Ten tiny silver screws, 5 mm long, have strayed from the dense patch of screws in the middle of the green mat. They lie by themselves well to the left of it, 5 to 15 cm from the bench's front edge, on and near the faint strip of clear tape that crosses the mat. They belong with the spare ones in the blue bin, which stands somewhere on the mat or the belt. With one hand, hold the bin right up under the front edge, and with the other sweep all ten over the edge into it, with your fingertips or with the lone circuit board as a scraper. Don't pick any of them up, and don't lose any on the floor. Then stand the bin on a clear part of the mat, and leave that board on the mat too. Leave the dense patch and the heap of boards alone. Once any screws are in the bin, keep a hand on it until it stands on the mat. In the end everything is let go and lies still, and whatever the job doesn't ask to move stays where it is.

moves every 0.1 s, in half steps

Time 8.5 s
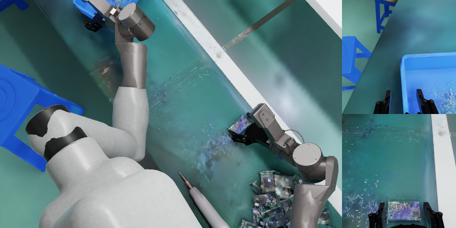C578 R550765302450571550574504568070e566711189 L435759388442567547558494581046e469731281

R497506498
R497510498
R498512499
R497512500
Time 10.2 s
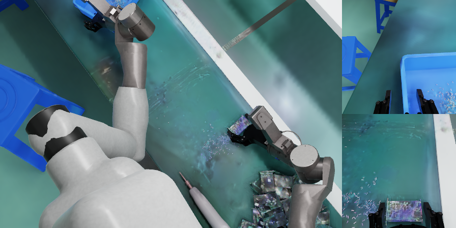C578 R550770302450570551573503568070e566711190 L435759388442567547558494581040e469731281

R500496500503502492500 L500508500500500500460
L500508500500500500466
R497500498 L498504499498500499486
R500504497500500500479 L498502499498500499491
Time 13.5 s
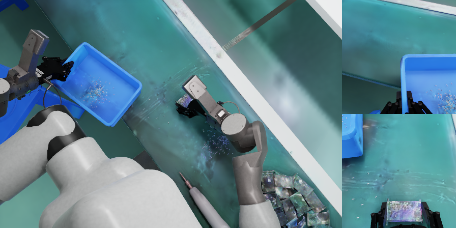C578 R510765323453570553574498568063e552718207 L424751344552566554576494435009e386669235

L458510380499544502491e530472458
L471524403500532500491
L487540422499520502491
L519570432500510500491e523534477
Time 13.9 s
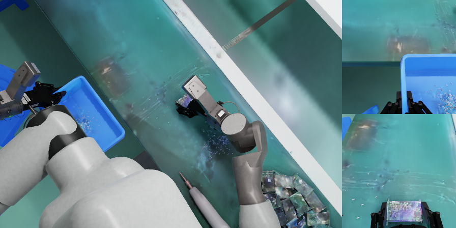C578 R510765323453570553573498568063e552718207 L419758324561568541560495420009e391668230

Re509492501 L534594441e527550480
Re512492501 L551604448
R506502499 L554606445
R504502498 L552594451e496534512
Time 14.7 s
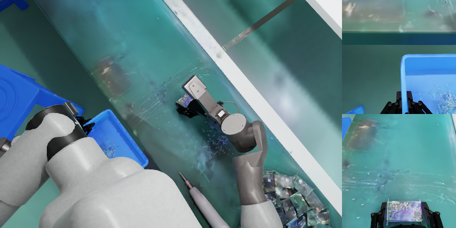C578 R510765323453570553573498568063e554717208 L435789309561568542560495420009e394681230

L568496519e469498534
L560494508
L550494509
L530494509e482500522
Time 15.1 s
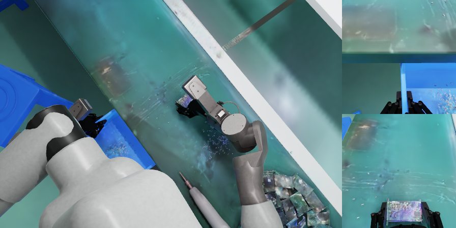C578 R510765323453570553573498568063e554717208 L444789312561568541560494420009e390681233

L520494507e482496522
L510498497
L508496499
L507496500
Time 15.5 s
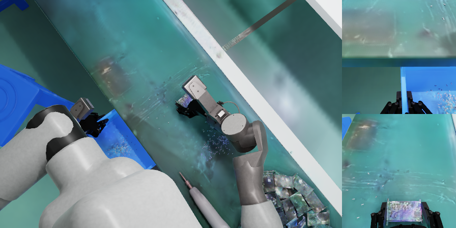C578 R510765323453570553573498568063e554717208 L445789312561567541560494420009e388680236

L506496502
L506498502
L504498501
L504498501
hold
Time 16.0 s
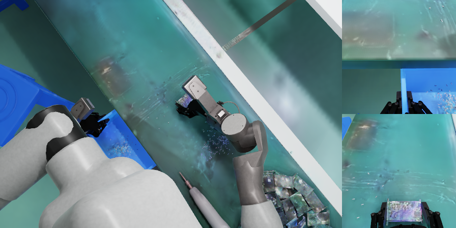C578 R510765323453570553573498568063e554717208 L446789312562567541560494420009e388680236

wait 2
R500504503501500498490
R499510504
R499514502
R496514502
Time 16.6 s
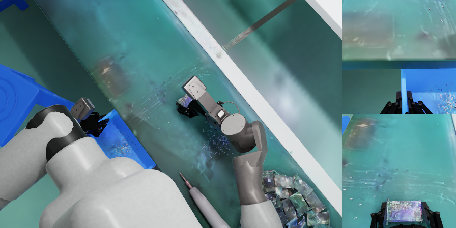C578 R510767323454570554573497568063e554717208 L446789312562567541559494420009e388680236

R496514502
R497514500
R497512500
R497512500
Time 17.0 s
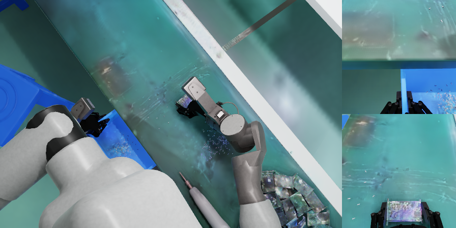C578 R510769323453570554573497568063e553718208 L446789312562567541559494420009e388681236

R497512500
R497514500
R500500500
R500500500500500500490
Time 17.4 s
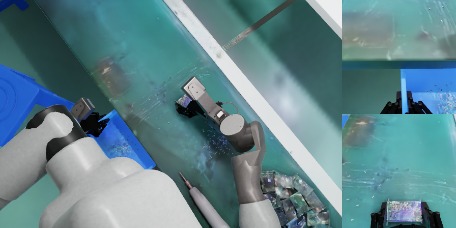C578 R510769324453570554573497568063e553718208 L446789312562567541559494420009e388681236

hold
hold
hold
R491506489
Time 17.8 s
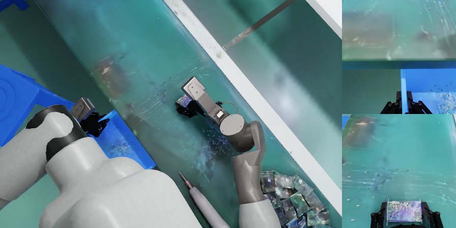C578 R510769324453570554573496568063e553718208 L446789312562567541559494420009e388681236

R481508479496500499490
R470506469
R462504463
R459504461
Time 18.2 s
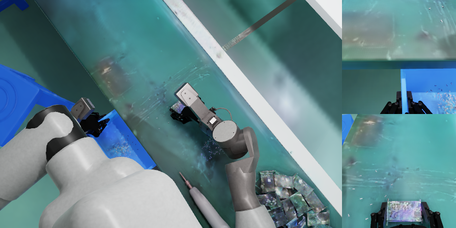C578 R504769318454571554573497568063e552720204 L446789312562567541559494420009e388681236

R458504463500496500490
R459504464
R462504463
R461504462
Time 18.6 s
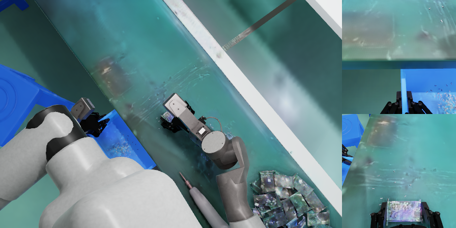C578 R497769312453571553573496569063e550722199 L446789312562567541559494420009e388681236

R461504462499496502490
R459504461
R462504461
R459502461
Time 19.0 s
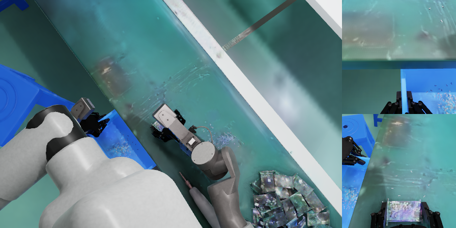C578 R491769306452570553572496570063e549724195 L446789312562567541559494420009e388681236

R461504462497496500490
R461502462
R463502462
R462502461
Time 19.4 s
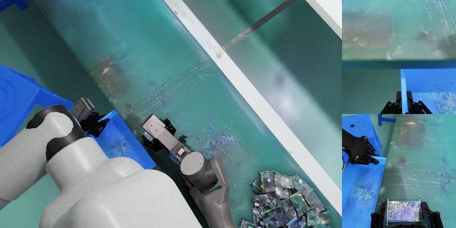C578 R483769298452571552571497571063e547726190 L446789312562567541559494420009e388681236

R461502462500498500490
R465502466
R470502469499496502490
R484492484
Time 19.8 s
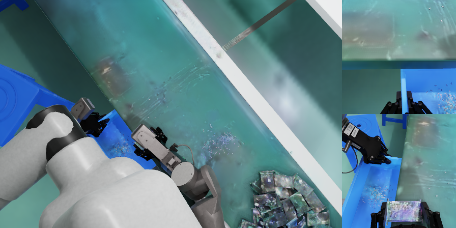C578 R477769292451571551570497572063e545727186 L446789312562567541559494420009e388681236

R495482497
R499476502
R502474504
R500482503
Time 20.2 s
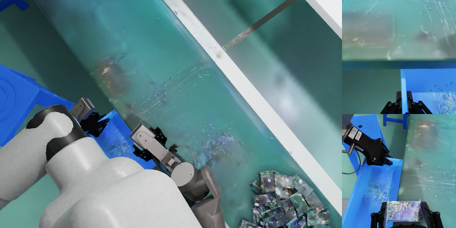C578 R477766292451571550569497572063e546726187 L446789312562567541559494420009e388681236

R499490504
R499496502
R499496502
R499496502
R499496502
R499496502
hold
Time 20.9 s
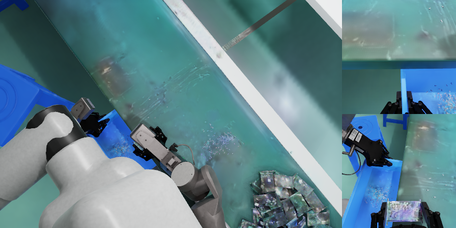C578 R477765292451571550569497572063e546726187 L446789312562567541559494420009e388681236

hold
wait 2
R510500514
R518500530
R543500564
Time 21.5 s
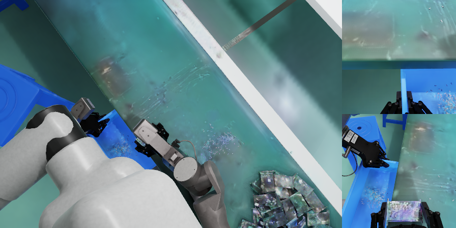C578 R479765296450571550569498572063e547725191 L446789312562567541559494420009e388681236

R558500588500498500490
R575500609
R580500615502498497490
R580498615
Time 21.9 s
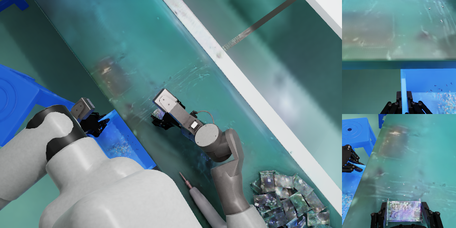C578 R492765317448570549567497574063e550720207 L446789312562567541559494420009e388681236

R580498615500500497490
R563506591
R549512569
R526526533
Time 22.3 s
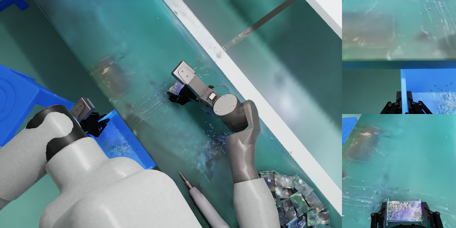C578 R503766333449571549567497574063e549713220 L446789312562567541559494420009e388681236

R511530513
R494524491
R483514478
R476506468e513508478
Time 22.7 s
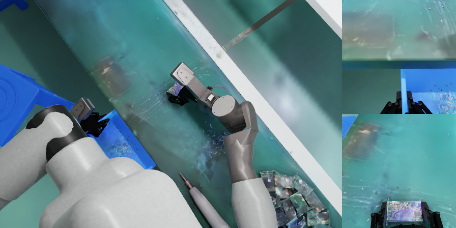C578 R502769332449570549567497574063e548714220 L446789312562567541559494420009e388681236

R474506464e513508475
R473508462
R471506462
R469508461
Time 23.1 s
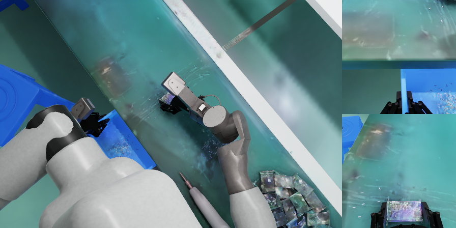C578 R496769325449571549567497574063e550716215 L446789312562567541559494420009e388681236

R471508462
R470508459
R470508459
R469508461
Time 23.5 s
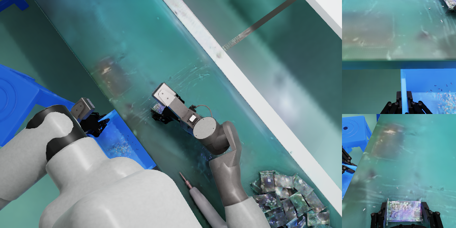C578 R490769318449571549567497574063e549720209 L446789312562567541559494420009e388681236

R471506462
R469506461
R469506461
R469506461
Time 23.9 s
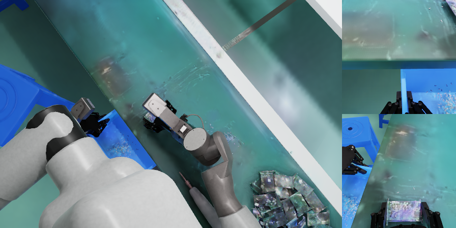C578 R483768311449570549567497574063e548722204 L446789312562567541559494420009e388681236

R468510458
R469506461
R469506461
R469506461
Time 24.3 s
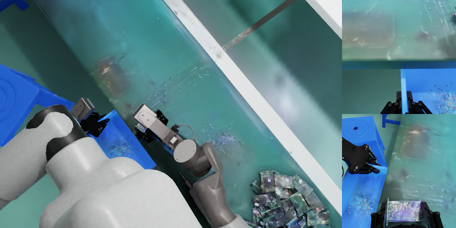C578 R477769304449571549567497574063e547724199 L446789312562567541559494420009e388681236

R469506461
R471506465
R476506471
R488496482
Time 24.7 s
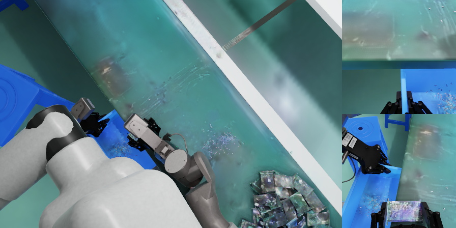C578 R472769299449571549567497574063e545726196 L446789312562567541559494420009e388681236

R497488493
R503482500
R504480501
R502486501
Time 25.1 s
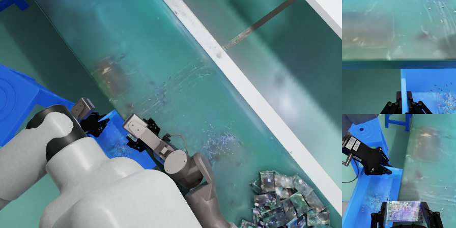C578 R472765298449571549567497574063e545726196 L446789312562567541559494420009e388681236

R502496501
hold
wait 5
R516500509
R531500519
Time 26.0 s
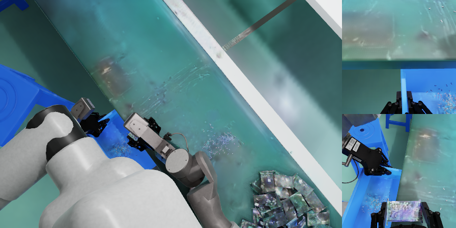C578 R473765299448571549567498574063e546725196 L446789312562567541559494420009e388681236

R569502544501506498490
R598504559500510500490
R610506566500512497490
R607506563500510497490
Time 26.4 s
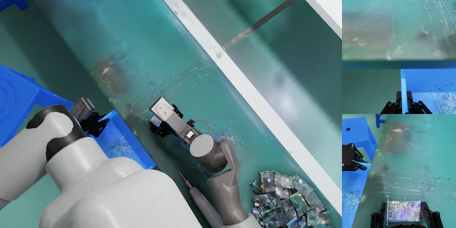C578 R491765310451571551571498571063e551722200 L446789312562567541559494420009e388681236

R571510545
R545518530
R515514510
R506506502
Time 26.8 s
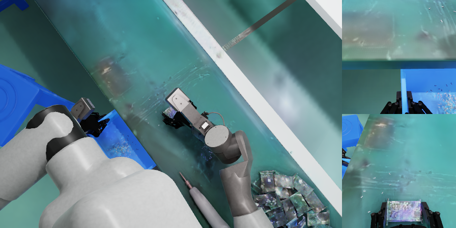C578 R499768315452571552572497569063e553719203 L446789312562567541559494420009e388681236

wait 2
R500502500
R500506500
R500510500
R500510500
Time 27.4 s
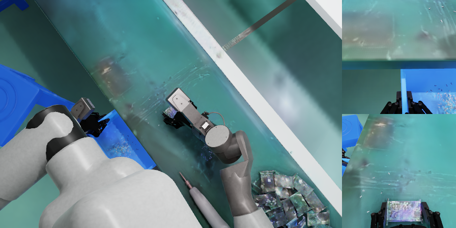C578 R500768316452571552572497569063e553720203 L446789312562567541559494420009e388681236

R498510499
R498510499
R498512499
R498512499
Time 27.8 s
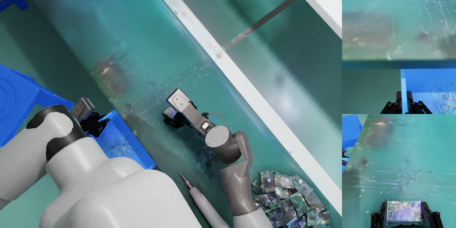C578 R500769316452570552572497570063e553720203 L446789312562567541559494420009e388681236

R498514499
R500500500
R500500500500500500490
hold
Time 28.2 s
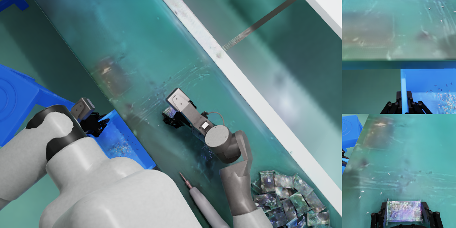C578 R499769316452570553572497570063e553720203 L446789312562567541559494420009e388681236

hold
R501504498
R501504498
R494506488
R487506481498502499490
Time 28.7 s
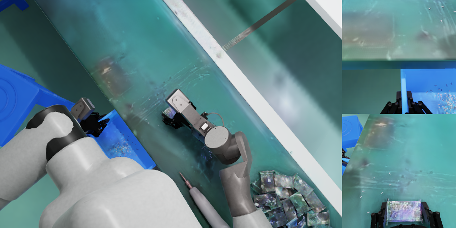C578 R499769316452570553572497570063e553720203 L446789312562567541559494420009e388681236

R480504476
R474504474
R474504474498498499490
R474504474
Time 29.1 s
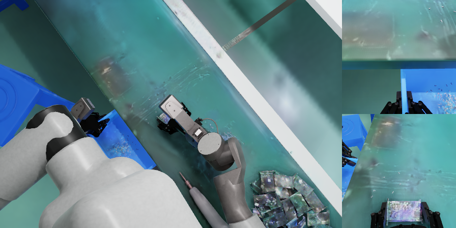C578 R495769311453571553572497569063e551722199 L446789312562567541559494420009e388681236

R474504474500496500490
R474504474
R475504473
R474504472
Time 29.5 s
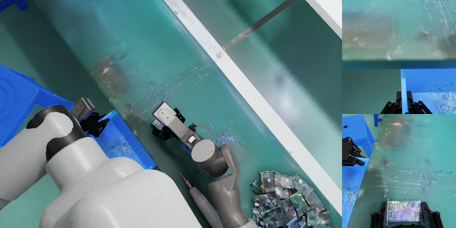C578 R490769307452570553571496570063e551723196 L446789312562567541559494420009e388681236

R474504474
R474504474497498500490
R474504474
R474504474
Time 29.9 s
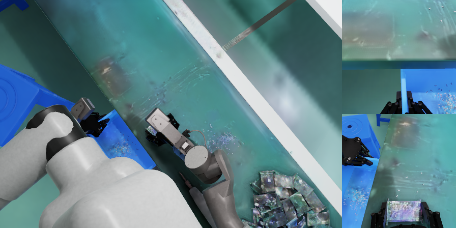C578 R486769303452571552571497570063e550724194 L446789312562567541559494420009e388681236

R474504474500498500490
R475504473
R475504473
R474504472497496500490
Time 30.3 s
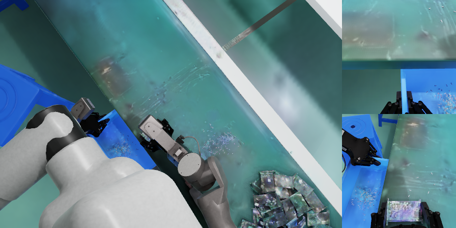C578 R481769298451570552570497571063e548725191 L446789312562567541559494420009e388681236

R474504472
R475502473
R477502477
R481502479
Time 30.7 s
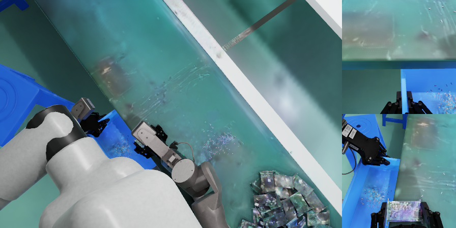C578 R477769294451571550569497572063e547726189 L446789312562567541559494420009e388681236

R489492487
R496484495
R499478502
R502474504
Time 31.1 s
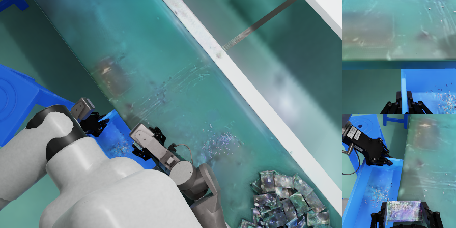C578 R476768292451571550569498572063e547726188 L446789312562567541559494420009e388681236

R500482503
R499490504
R499496502
R499496502
R499496502
R499496502
R500496503
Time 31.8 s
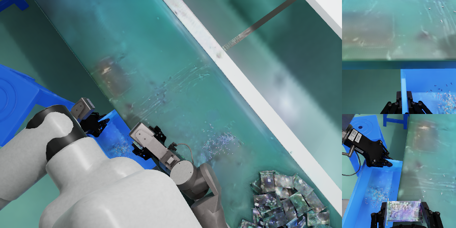C578 R477766292451571550569498572063e548725189 L446789312562567541559494420009e388681236

hold
hold
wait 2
R505500513500498500490
R512500525500496500490
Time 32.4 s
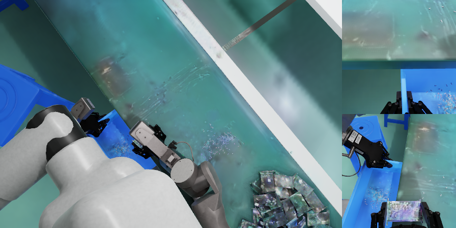C578 R477765294450571549568498573063e548725192 L446789312562567541559494420009e388681236

R530500561501492498490
R542500586501488498490
R559498608502488497490
R560500613501488498490
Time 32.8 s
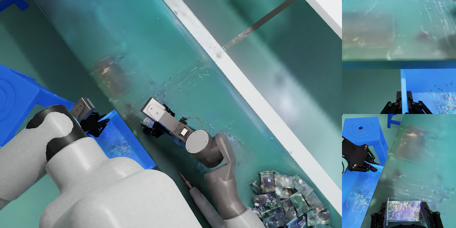C578 R484765311444570544561498579063e551719206 L446789312562567541559494420009e388681236

R559498610501488498490
R555498603500488497490
R545508581500492497490
R533516560501496498490
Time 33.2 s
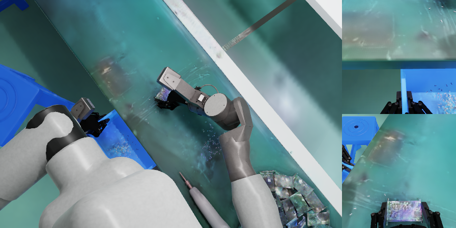C578 R493766329441570540554497584063e550711223 L446789312562567541559494420009e388681236

R518526530
R507530510
R497522490
R489512480
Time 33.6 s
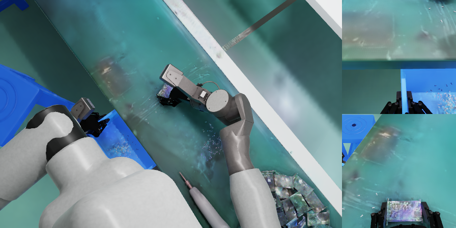C578 R494769331441570540554497584063e548710225 L446789312562567541559494420009e388681236

R487506474498502499490
R488506472500504497490
R485506470501504498490
R483508468
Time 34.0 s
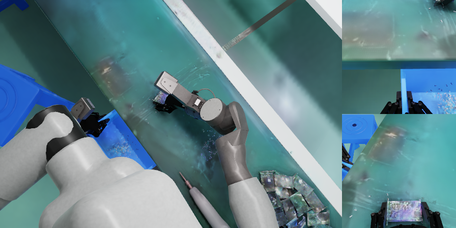C578 R490769326443570542556497583063e550713220 L446789312562567541559494420009e388681236

R486508468499504502490e513508475
R485506470e515506476
R486508468500502497490
R485506470498504499490
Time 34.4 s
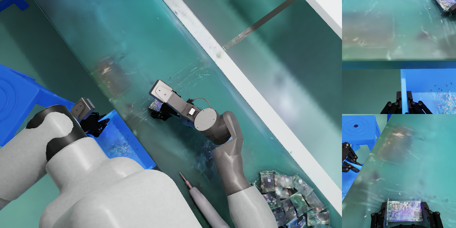C578 R487769320444570543558497581063e551715216 L446789312562567541559494420009e388681236

R483506468
R484506471500504500490
R484506471
R481506467
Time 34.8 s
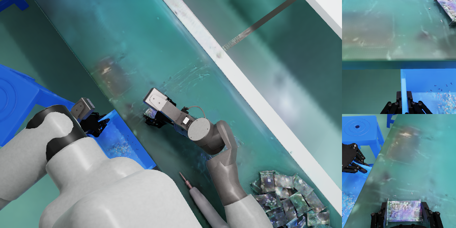C578 R483769315444570544560497580063e551718211 L446789312562567541559494420009e388681236

R482506470498504499490
R482506470
R479506471500504500490
R484506471
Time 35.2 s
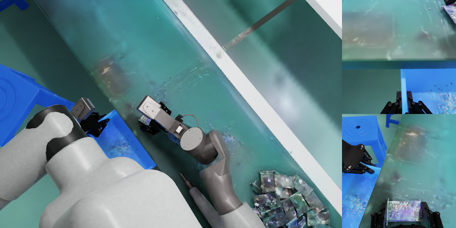C578 R480769311446571546562497578063e550720207 L446789312562567541559494420009e388681236

R480506469
R482506470498504499490
R481506472
R479506471500504500490
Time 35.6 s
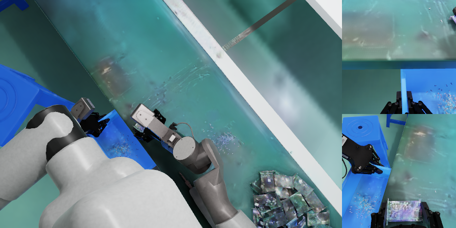C578 R476769305447571547564497577063e549722202 L446789312562567541559494420009e388681236

R481506472
R479506468499502502490
R482506473500504500490
R485506477
